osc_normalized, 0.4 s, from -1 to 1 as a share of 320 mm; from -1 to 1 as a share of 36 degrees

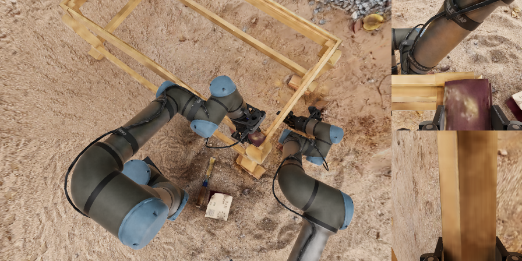R 737 120 122, -10 76 -64, 18 -62 -77, 53. L 438 106 471, 16 -53 -83, -98 -19 -8, 56. Camera 69 14 1554, 19 22 -96, 76 -65 0

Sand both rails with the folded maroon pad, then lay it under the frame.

[0.000, 0.000, 0.000, 0.000, 0.000, 0.000, 0.72, -0.014, 0.069, -0.003, -0.041, -0.014, -0.002, 0.65]
